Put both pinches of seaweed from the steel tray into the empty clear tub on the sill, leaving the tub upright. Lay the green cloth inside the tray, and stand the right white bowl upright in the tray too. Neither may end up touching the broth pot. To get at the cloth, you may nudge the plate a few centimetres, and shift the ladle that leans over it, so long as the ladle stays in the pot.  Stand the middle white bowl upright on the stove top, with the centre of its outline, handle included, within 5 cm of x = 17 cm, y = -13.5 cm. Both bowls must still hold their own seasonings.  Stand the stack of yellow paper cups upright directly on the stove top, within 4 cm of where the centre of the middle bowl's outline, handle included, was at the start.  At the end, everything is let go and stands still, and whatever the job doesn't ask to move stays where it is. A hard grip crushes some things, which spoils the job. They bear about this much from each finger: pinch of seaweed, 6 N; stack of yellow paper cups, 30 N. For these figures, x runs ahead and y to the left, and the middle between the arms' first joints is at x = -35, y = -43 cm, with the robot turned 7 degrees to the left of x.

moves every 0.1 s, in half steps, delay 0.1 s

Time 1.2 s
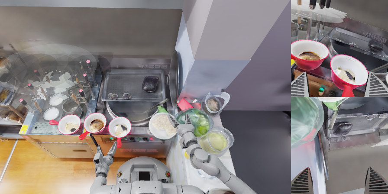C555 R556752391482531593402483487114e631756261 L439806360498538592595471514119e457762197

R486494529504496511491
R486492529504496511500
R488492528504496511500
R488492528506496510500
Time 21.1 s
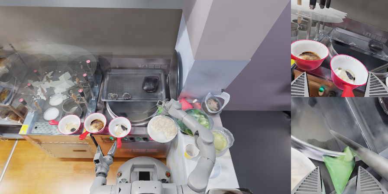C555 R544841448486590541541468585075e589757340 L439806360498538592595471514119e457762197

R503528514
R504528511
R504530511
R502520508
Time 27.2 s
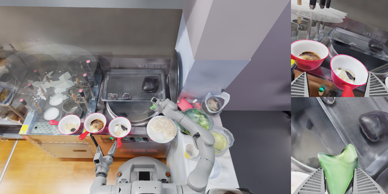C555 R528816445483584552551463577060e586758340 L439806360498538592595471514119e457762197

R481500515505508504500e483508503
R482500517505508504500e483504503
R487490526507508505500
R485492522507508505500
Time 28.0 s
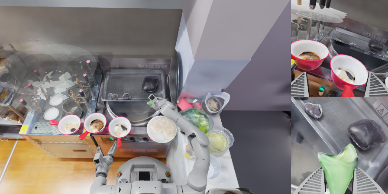C555 R523813453483578561563461567059e578762341 L439806360498538592595471514119e457762197

R495500531506508503500e487496505
R497498532506508503500e490492506
R499490535506508503500
R496494525505506504500
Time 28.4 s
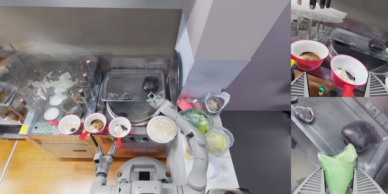C555 R522813459485575564567460562059e575762341 L439806360498538592595471514119e457762197

R499496526504504502500
R503502529505506501500
R506498534505506501500
R505500532504506502500e491492505
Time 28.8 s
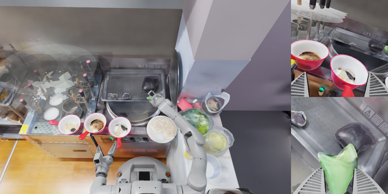C555 R522812464487573567571460558059e572762342 L439806360498538592595471514119e457762197

R507500533505506501500
R506494535506506503500
R506498534505506501500
R508496530505506501500
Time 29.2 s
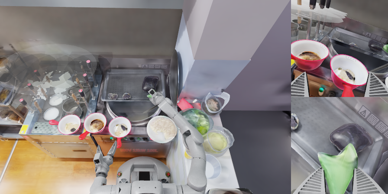C555 R523813470488572569574460555059e570761343 L439806360498538592595471514119e457762197

R504502528504506502500
R507510528504506502500
R507512528504504500500
R509512527504504500500
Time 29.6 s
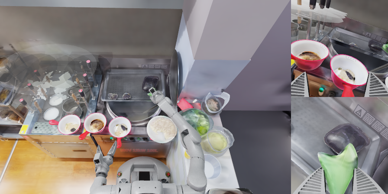C555 R525814474490570570576460551059e566761343 L439806360498538592595471514119e457762197

R507514528505504501500
R507514528505504501500
R508516526503504501500
R505514518
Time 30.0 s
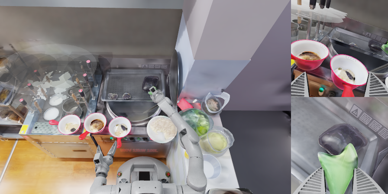C555 R526817479491569572578460548059e563761343 L439806360498538592595471514119e457762197

R502510512
R503514510502502499500
R503518510
R502518508
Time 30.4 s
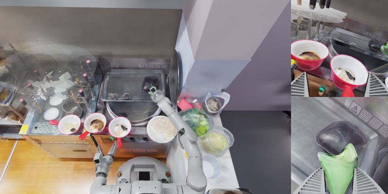C555 R527820481492569572579461547059e561760344 L439806360498538592595471514119e457762197

R504516507502500499505e503504498
R503516505
R508506509
R507506508
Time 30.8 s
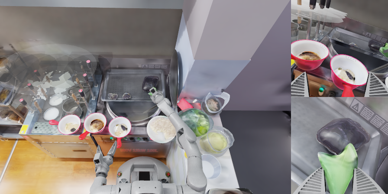C555 R527824482492569572579461547059e560760343 L439806360498538592595471514119e457762197

R502508508
R501508506
R501506506
R503506505
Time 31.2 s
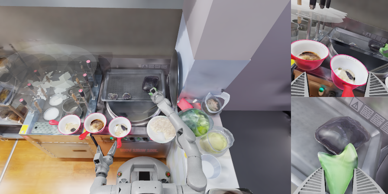C555 R527825482492569572579461546058e559760343 L439806360498538592595471514119e457762197

R503506505
R500506504
R500506504
R500506504
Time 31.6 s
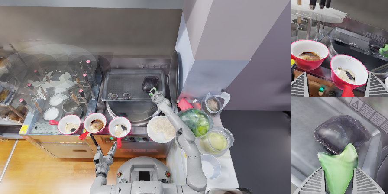C555 R528827483492569572579461546058e558760343 L439806360498538592595471514119e457762197

R503506505
R503506505
R502504503
R500504504
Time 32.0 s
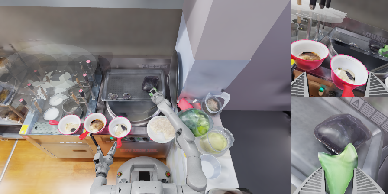C555 R528828483492569572579461546058e558760343 L439806360498538592595471514119e457762197

R500506504
R502506503
R502502503503500501514
R502500503502500499512
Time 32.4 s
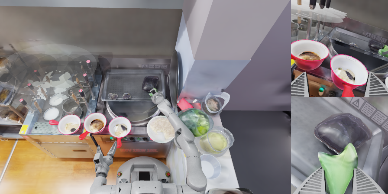C555 R528829483492569572579461546060e557760343 L439806360498538592595471514119e457762197

R502502503502500499508
hold
hold
hold
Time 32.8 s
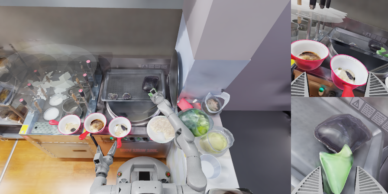C555 R528829484492568573579461546070e557761343 L439806360498538592595471514119e457762197

R503502501
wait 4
R501492495
R501484490
R503482485 L500500512e456514504
R503480482 L498500524499500503500e440530511
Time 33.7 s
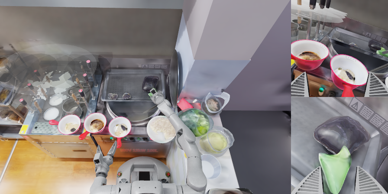C555 R528826483492567574579459546070e560762343 L438806360497538592595471515119e456763198

R503478482 L505500529
R503478482 L505500532
R503478482 L502500531501502502500e456540528
R503478482 L500498532e449536527
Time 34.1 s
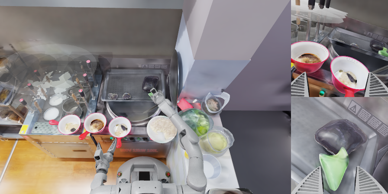C555 R528821480492567573579459546070e564762342 L438806365497539592595473515119e449770202

R503478482 L504500530
R503480482 L503500529499502503500
R504480484499498498500 L502500527
R505478485 L501498530e472532532
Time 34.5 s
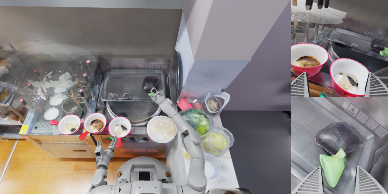C555 R529816478492567574579459546070e568763342 L437807371497539592596475514119e442777207

R505476485499498498500 L501498530501502502500e471532533
R506474487499496498500 L502498531
R507470489 L499500531
R506470487499496498500 L499500531499502503500
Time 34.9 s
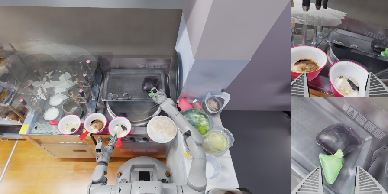C555 R530812475491567573577458548070e571762342 L437806376497539592596476513119e438783214

R504470486 L501500530
R505470488501498497500 L502498531
R506470490501496497500 L501498530501500502500
R509470492501494497500 L501498530e480522537
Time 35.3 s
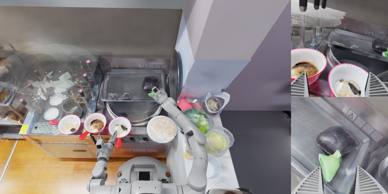C555 R531806473491567574575456549070e575761342 L437807382497539592597478513119e437789221

R511470491500494496500 L501500530499502503500e478522538
R511470491500494496500 L503500529
R511468491500492496500e533470504 L501500530
R511468491500494496500e535468505 L499500531501500502500
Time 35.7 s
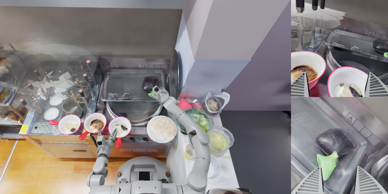C555 R533802472490567573571454552070e579758343 L436807387497539592597480512119e434793228

R511458498502494496500 L501500530499502503500
R509458499504494495500 L501500530
R509464495502492496500 L499498531
R510466494502492496500 L501500530499500503500
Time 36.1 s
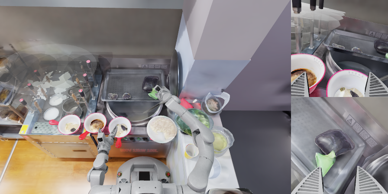C555 R535796470489567573567451555070e585753343 L436807393496540592598481512119e433797236

R512462498502494496500 L501500530
R510464497502494496500 L499500531
R510464497503492494500e530464499 L499502531499502503500e481508536
R511466496503492494500e531462498 L499502531e478506538
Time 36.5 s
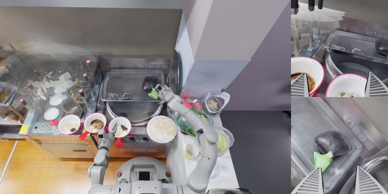C555 R537791469487567573563448558070e590749343 L435807398496540592598483512119e432800243

R512452500505494497500 L503500529
R507458496502492496500 L503500529499502503500
R507466492501492497500 L505502529
R510462494502492496500 L501502530498502501500
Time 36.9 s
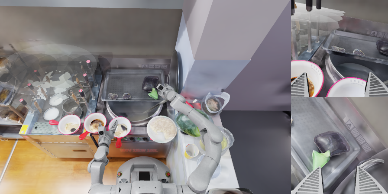C555 R539785468486566574558445560070e595743342 L435807404496540591598485511119e429801250

R511466491504492495500 L498502529497500502500
R511464491504492495500 L499502531
R510468490502492496500 L504500530498502501500e479500535
R511466491502492496500 L500502528e475496533
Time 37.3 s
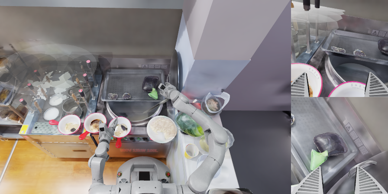C555 R542780466484565574553442562070e600739340 L435808409496542591598486511119e428802257

R511466491504492495500 L498502529499502503500
R511466491504492495500 L503502529
R509468488502492496500e526472485 L504500530498500501495
R511468487504492495500e528472484 L499500531497500502495
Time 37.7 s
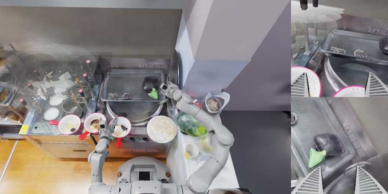C555 R544775464482564574547439564070e604736338 L434809415496543590599487511118e425802263

R511462487505492497500 L499500531e482494538
R510466485502492496500 L501502530499502503500e478492534
R512470484504492495500 L501502530499502503500
R510468485504490495500 L499502531497502502500
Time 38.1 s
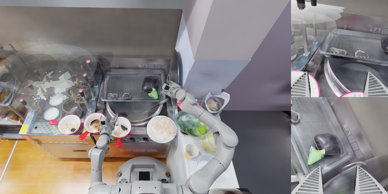C555 R547770461480563575541436565070e609732334 L434810420495544589599489511114e423801270

R512472484502490496500 L498502529
R513468486504492495500 L498500529
R512472484504492495500 L498502529497500502500e479488533
R511474482505492497500 L497502532e475486537
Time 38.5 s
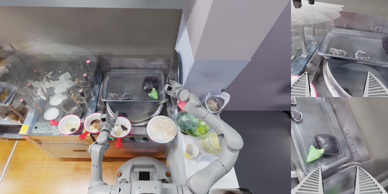C555 R549765458478562575535433566070e614730330 L434811426495546588599490510114e422800276

R512474481505492497500 L497500532499500503500
R513478479502492496500 L501502530498500501500
R513476479502492496500 L500502528497502502500
R512474481504492495500 L500502528e483484535
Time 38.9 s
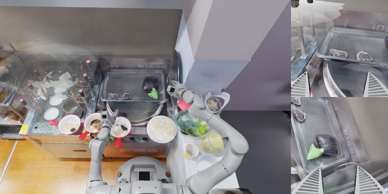C555 R552761455475561575530431566070e618728325 L433812431495548588599492511114e419798283

R512476481504490495500 L501504530497502502500
R511476480505490497500 L498502529
R513478479505492497500 L501502530496500500491
R513480479502492496500e515506478 L502504531496500500491
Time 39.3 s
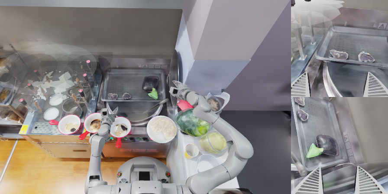C555 R554757451472559576523428565070e622728320 L433813437494550586599494510112e417796289

R511480480502492496500e513506479 L504504530496500500500e481478536
R510490478502492496500 L501506530e475474533
R510486478502492496500 L491502533497500502500
R511482480503492498500 L497502532
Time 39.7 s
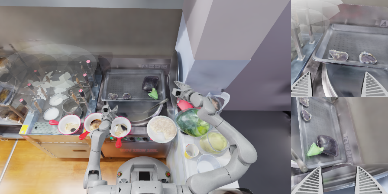C555 R557754447470558575518426564070e625728315 L433815442494553585599494511104e414793296

R511476480505492497500 L502502531497502502500
R511480482503494498500 L502502524
R504486491 L496502525497500502495
R501492497 L495506528494500501495e487474533
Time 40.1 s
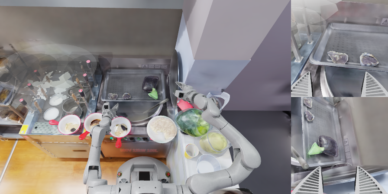C555 R559752444467557575514424564070e628728311 L433816448494555584599495510104e414789302

R496494498 L495504531e485470534
R496494498 L493500532497500502500
R497494499 L496504530
R499494498 L501504530496500500500
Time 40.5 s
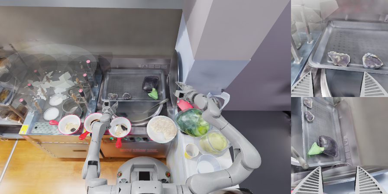C555 R559751444467557575514424563070e628728311 L432818453494558581599497510100e412785308

R499496498 L496504530
L496500525497500502500e494472529
L495500524497500502493e490472527
L492498523496500500493
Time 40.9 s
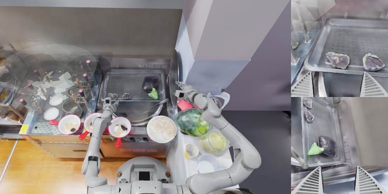C555 R559751443467557575513424563070e628728311 L433819458494560580600498509098e412781314

L499500522
L504502519
L503502517497500499500
L497502515
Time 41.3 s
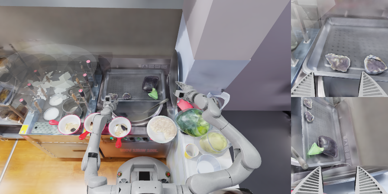C555 R559751443467557575513424563070e628728311 L432820462494562578600498509092e412777318

L499500514
L496500514498500501500e495480515
Re498510504 L496500514e493478516
Re498510504 L494498513498498501500
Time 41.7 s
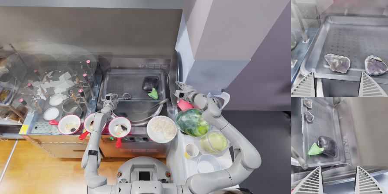C555 R559749443467556576514423563070e628728311 L432821464494563577600499509092e412775321

R502522499 L498498508
R501504502 L504498507
R502490503 L504502507
R502492503 L504502507497502499500
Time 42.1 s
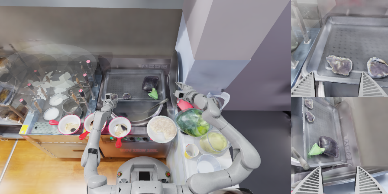C555 R558751443467557575513424564070e628729311 L431821466492564577599499510092e412773323

R503500501 L502500508
L501500509
L500502507
L498500508
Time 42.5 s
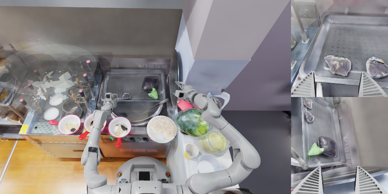C555 R558751443467557575513424563070e628729311 L432822467494565576600499509092e412771324

L496500509
L496500509498500501500e497482511
L498500508e495482512
L495494507
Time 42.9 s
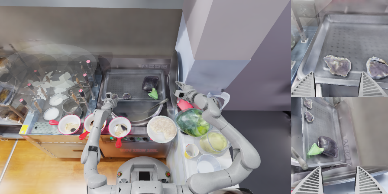C555 R559751443467557575513424563070e628729311 L432823468494565575600500509092e412769325

L498496504
hold
hold
hold
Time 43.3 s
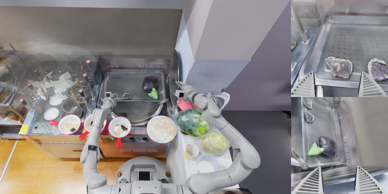C555 R559751443467557575513424563070e628729311 L431822469493565575600500509092e412768326

hold
hold
L501516525503492501500
L499532551505486501500
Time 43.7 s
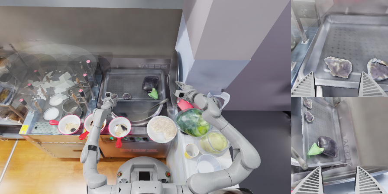C555 R559751443467557575513424563070e628729311 L432823470493565575599499510092e413768327

L498536561506484503500
L500534556505490501500
L501532546505494501500
L493526536504494502500
